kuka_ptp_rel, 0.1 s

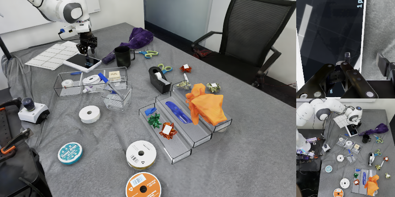R joints 21 54 2 -84 -3 138 96, 654 273 26, 0 0 -100, 96 28 0, 49. Camera 245 -732 572, 48 58 -66, 75 -66 -3

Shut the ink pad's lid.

PTP_REL {A1 0.01, A2 -1.46, A3 0.02, A4 -0.51, A5 0.03, A6 -0.96, A7 0.06}
GRIP(51.9)
